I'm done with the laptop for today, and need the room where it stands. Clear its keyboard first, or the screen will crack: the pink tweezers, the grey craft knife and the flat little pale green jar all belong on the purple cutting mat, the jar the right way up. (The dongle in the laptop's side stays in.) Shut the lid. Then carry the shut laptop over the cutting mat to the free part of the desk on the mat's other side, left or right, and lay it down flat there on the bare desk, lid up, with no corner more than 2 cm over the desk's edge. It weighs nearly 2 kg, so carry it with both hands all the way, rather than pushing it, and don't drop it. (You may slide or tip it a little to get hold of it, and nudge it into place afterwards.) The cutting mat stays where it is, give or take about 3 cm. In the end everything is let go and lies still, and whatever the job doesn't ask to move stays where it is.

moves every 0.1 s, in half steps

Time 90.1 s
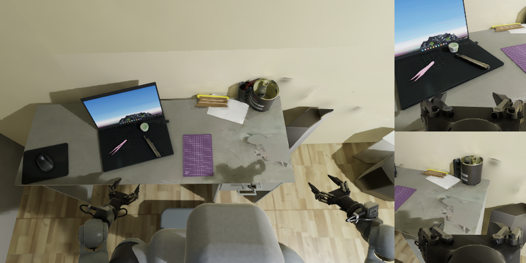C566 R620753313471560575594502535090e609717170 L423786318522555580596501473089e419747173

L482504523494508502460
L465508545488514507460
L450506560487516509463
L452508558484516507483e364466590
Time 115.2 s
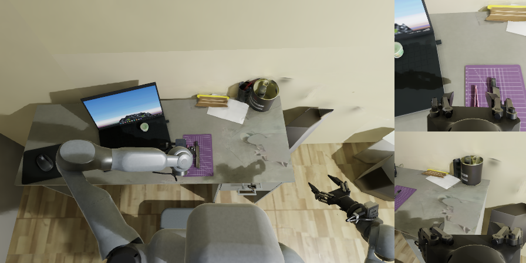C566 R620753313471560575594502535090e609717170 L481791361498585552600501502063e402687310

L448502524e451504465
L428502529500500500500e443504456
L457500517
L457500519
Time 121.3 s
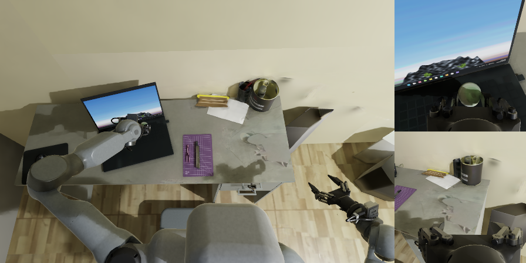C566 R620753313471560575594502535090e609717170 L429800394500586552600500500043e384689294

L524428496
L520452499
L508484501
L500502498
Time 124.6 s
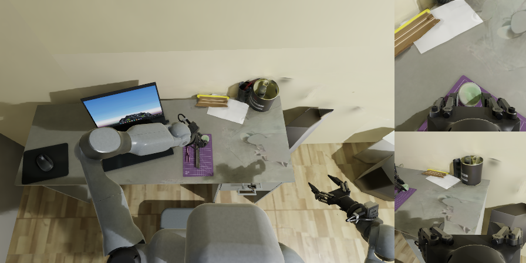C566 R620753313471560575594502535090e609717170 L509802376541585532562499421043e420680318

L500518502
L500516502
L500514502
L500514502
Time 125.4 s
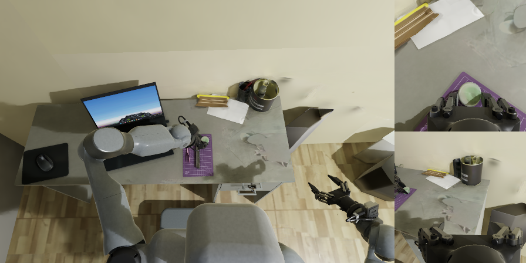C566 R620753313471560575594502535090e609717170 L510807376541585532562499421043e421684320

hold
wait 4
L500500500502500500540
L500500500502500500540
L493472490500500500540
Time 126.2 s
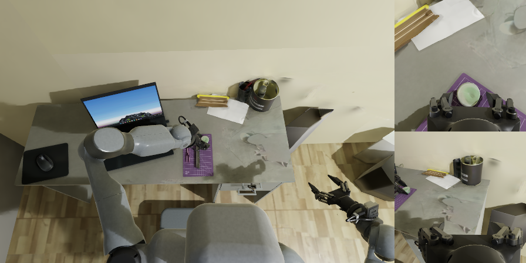C566 R620753313471560575594502535090e609717170 L510806376541585532562500421074e421682319

L487444489498500500522
L468416496500500500508
L456404499502504502500
L444426508502504504500
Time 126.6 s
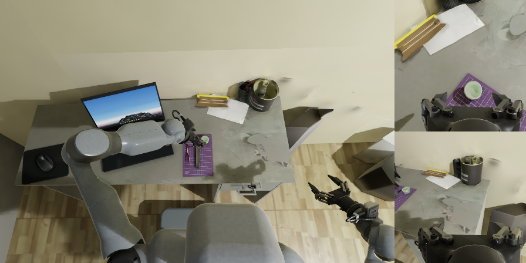C566 R620753313471560575594502535090e609717170 L502791375540586532561501420088e414673313

L441454512500506504500
L433470515500506506500
L455478515e497466482
L457478515500502504500e503464484
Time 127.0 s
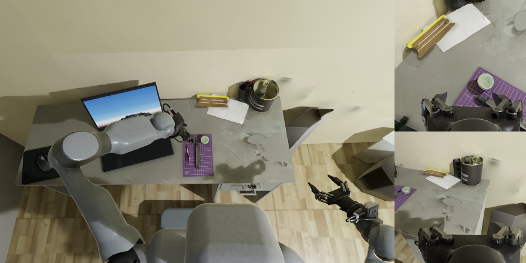C566 R620753313471560575594502535090e609717170 L492785377539587530557503418088e410666308

L447474514500506504500
L430468525502504506500
L455480517
L457478515500502504500e505472486
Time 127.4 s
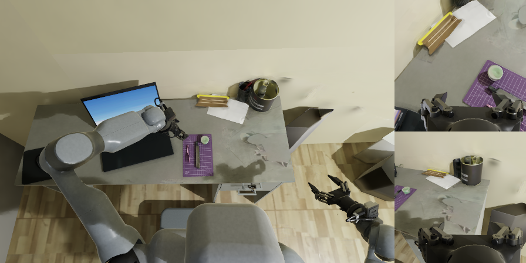C566 R620753313471560575594502535090e609717170 L482780380538588529555504416088e408662305

L445474514500506504500e503466482
L430466527502504506500
L455480517
L455478517502502504500
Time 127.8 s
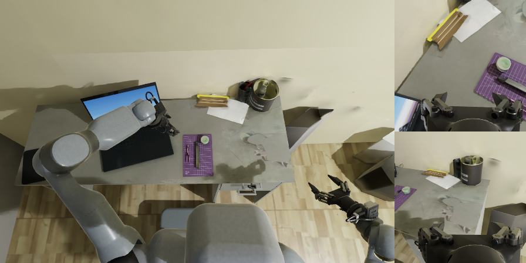C566 R620753313471560575594502535090e609717170 L472776383536589528551506414088e407657301

L445474514500506506500
L432466525502504506500
L457478519
L457478517502502502500e501484490
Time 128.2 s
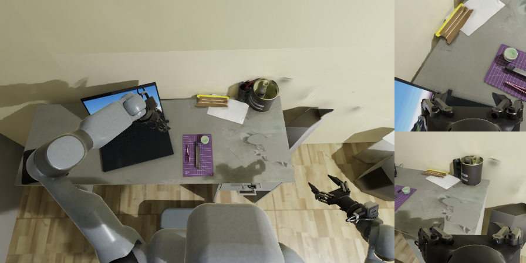C566 R620753313471560575594502535090e609717170 L462771386534590527548508413088e406655299

L447474516500506504500e501484488
L430466525503506508500
L457478517
L455478515502502502500
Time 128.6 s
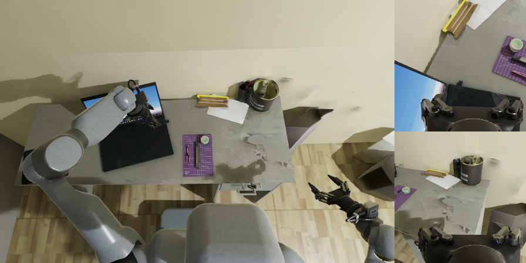C566 R620753313471560575594502535090e609717170 L452766388532591526544510411088e406652297

L447476514500504504500
L430466525502504506500
L457478517
L455478517502502502500
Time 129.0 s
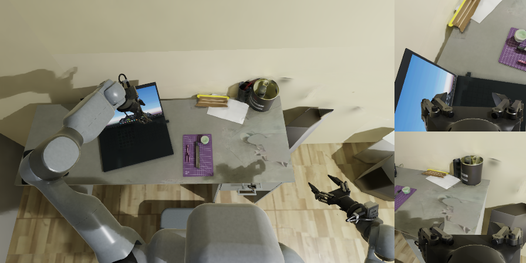C566 R620753313471560575594502535090e609717170 L442762391530592525541511410088e405652296

L445474516500506504500
L429468523502504506500
L455478517
L455478515502502504500e488508497
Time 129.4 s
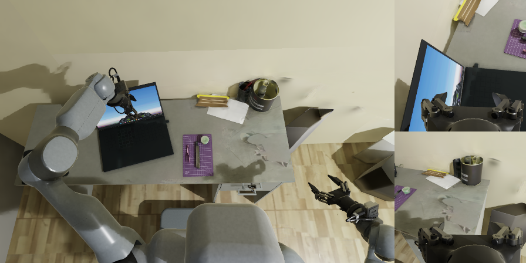C566 R620753313471560575594502535090e609717170 L431757394527593525538513408088e405652295

L445474516500506504500
L439468522502504504500
L457478517
L465484513502502502500
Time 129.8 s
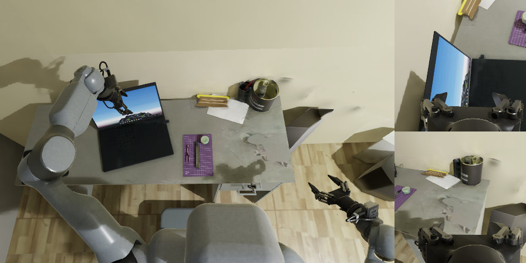C566 R620753313471560575594502535090e609717170 L422752397526594524534515407088e403653296

L467488508
L465488511500502502500
L471490508
L478490508500502502500
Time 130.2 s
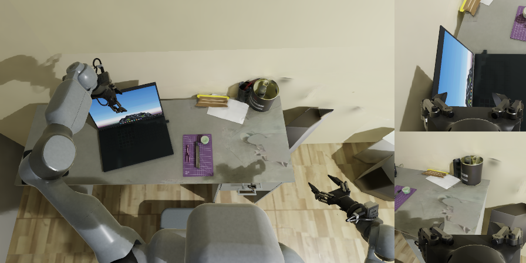C566 R620753313471560575594502535090e609717170 L417750399525594524533515407088e403654296

L482492505
L486494505500502502500
L488496503
L488494503
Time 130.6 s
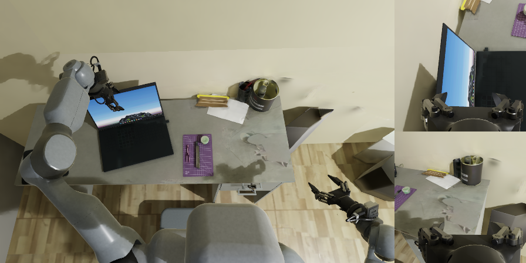C566 R620753313471560575594502535090e609717170 L414749400525594524532515406088e404655297

L488494503502502502500
L488496505
L494498502
L496500500
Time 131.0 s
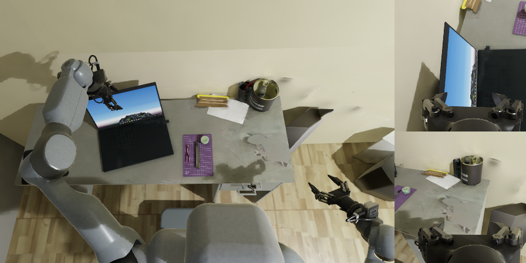C566 R620753313471560575594502535090e609717170 L412748400524594524531516406088e404655297

hold
hold
L491508521
L485514543
L484528559
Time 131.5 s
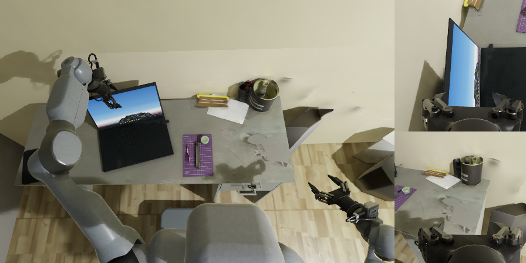C566 R620753313471560575594502535090e609717170 L410751405524594524530516406088e405660302

L484536563
L489528543
L499534510
L507548485
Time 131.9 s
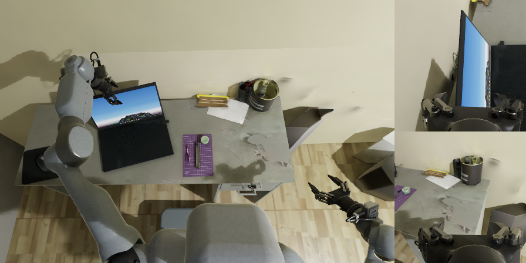C566 R620753313471560575594502535090e609717170 L408756412524594525531517406088e408668308

L517540451496500498500
L519514432494500498500
L525490428494502498500
L526492422494502498500
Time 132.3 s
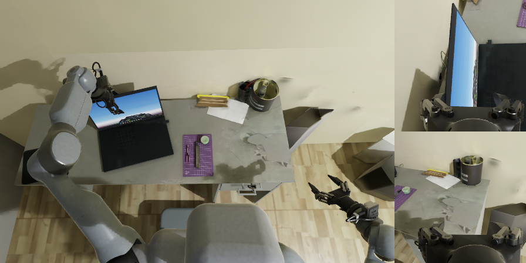C566 R620753313471560575594502535090e609717170 L411760400524594523531515406089e403660300

L520498444e471478462
L520502442494502498500e471484462
L523504432494502496500
L523504428494504496500
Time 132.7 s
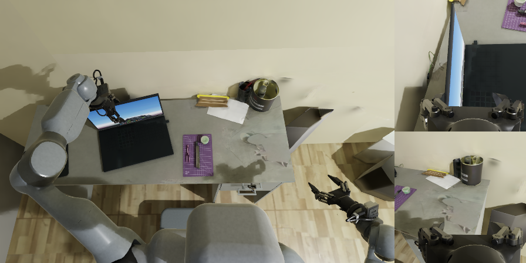C566 R620753313471560575594502535090e609717170 L414759389525595521530513406089e397655291

L525510428494504498500
L525516426494502498500
L523518428492502497500
L523524428492502497500
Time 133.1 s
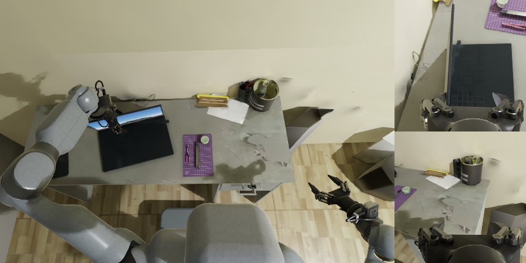C566 R620753313471560575594502535090e609717170 L418761376526595517529509405089e393652283

L523530426494502498500
L521530428494502498500e471506466
L521536430492502499500e472514472
L522542436492502499500
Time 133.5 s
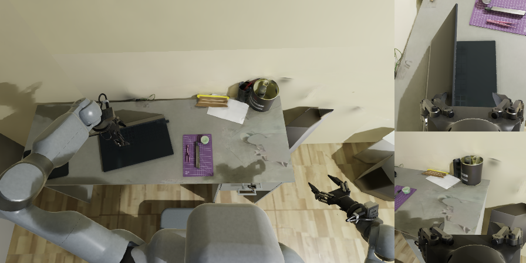C566 R620753313471560575594502535090e609717170 L421767364527595514529506404089e388653277

L522540440494502496500
L518546443494502496500
L516552443494502498500
L514552447494502498500
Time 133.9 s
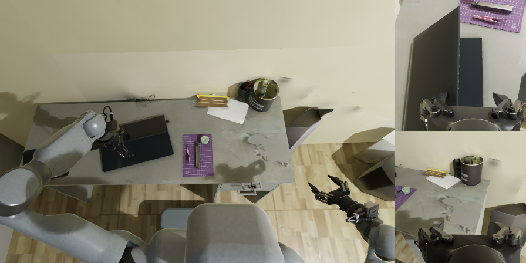C566 R620753313471560575594502535090e609717170 L424776354528595511527503404089e385656275

L515556451492502499500
L513562455494502498500
L511560459494502498500e484532505
L509564463494502498500e485536511
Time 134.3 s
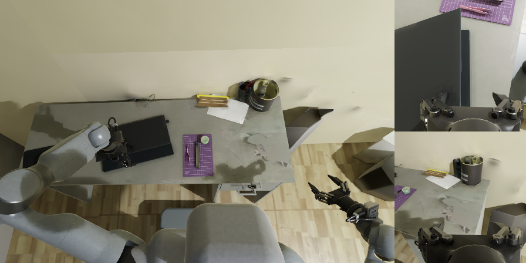C566 R620753313471560575594502535090e609717170 L426788346529596507526499404089e382660276

L510566471494502498500
L510562473494502498500
L507558481
L505558488498500498500
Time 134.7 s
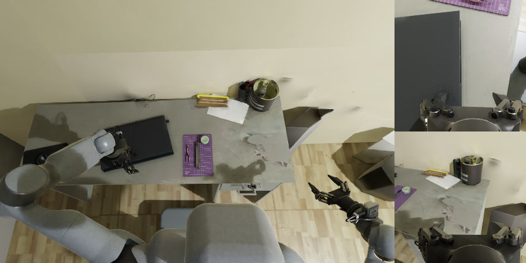C566 R620753313471560575594502535090e609717170 L427800341530595503525496403089e382666280

L503548492
L502536494
L502516500
L502504502
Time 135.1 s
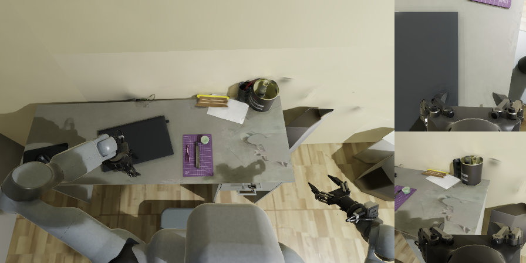C566 R620753313471560575594502535090e609717170 L427806340530595503526494403089e382669283

L499482516
L496466526
L492468553498502504500
L487480569494502506500
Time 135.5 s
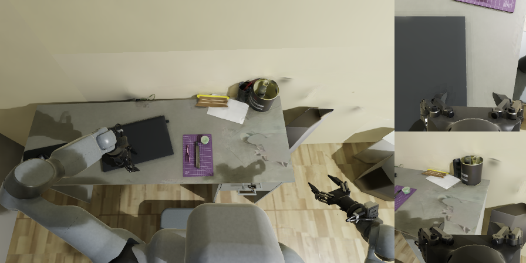C566 R620753313471560575594502535090e609717170 L426802346529596500525493403089e385668286

L487488573494500506500e530512548
L485494573494500504500e530522548
L485498575494500504500
L486498581494500506500
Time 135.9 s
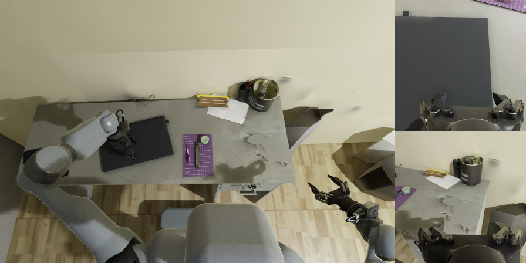C566 R620753313471560575594502535090e609717170 L424801358526596496524489404089e391671296

L490498551
L490498551498500504500
L488500559494500504500
L490498579494502506500
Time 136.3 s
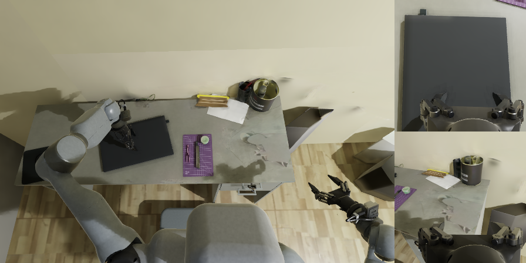C566 R620753313471560575594502535090e609717170 L422801370522597491524485404089e400676306

L492498553
L490498553498500504500
L488498561494500504500
L490498579494500506500
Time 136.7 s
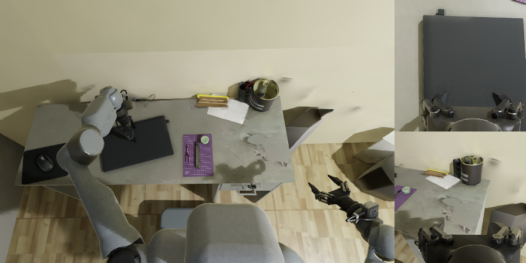C566 R620753313471560575594502535090e609717170 L420801381519597486523482404089e410684314

L490496553
L489504547500498504500
L491508545498500502500
L495512546498500502500
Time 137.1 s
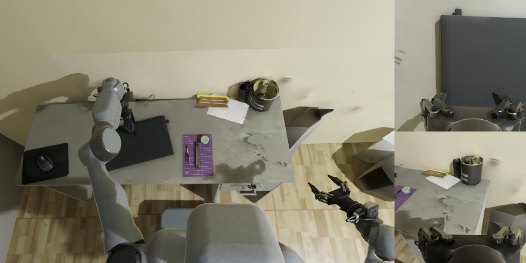C566 R620753313471560575594502535090e609717170 L418802390516597483523480405089e419697320

L491508543498500504500
L492504531
L497510518
L494510506
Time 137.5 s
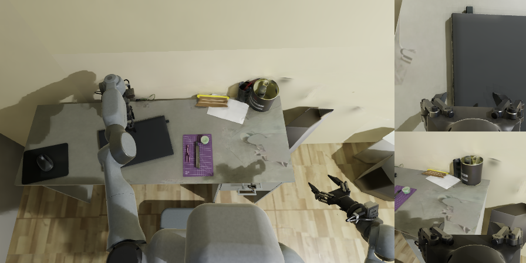C566 R620753313471560575594502535090e609717170 L417804394514598483524480405089e428711323

L502516500
L506514500
L506512500
L506512500
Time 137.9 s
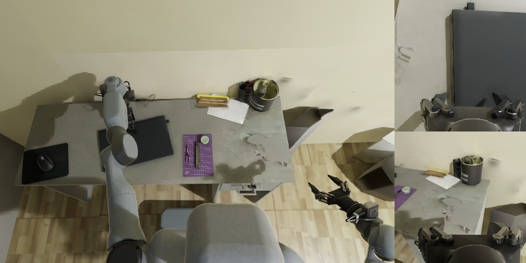C566 R620753313471560575594502535090e609717170 L417807394514598483524480405089e428714322

L506512500
L506510502
L504504502
L504500502
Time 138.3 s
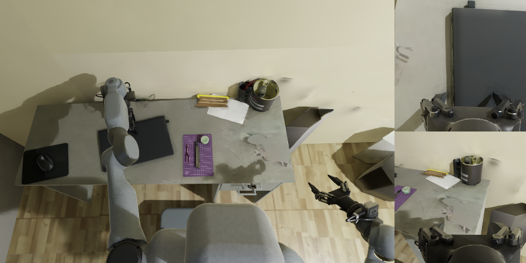C566 R620753313471560575594502535090e609717170 L417809394514598484524481405089e429716322

L504500502
L504500502
L504500500
L504500500
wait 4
L503500492
L505500486
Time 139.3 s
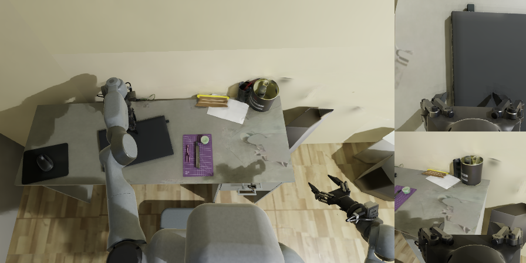C566 R620753313471560575594502535090e609717170 L418808394515598484524481405089e427711322

L504500472e458418495
L506502466e461428491
L509502455
L510502449
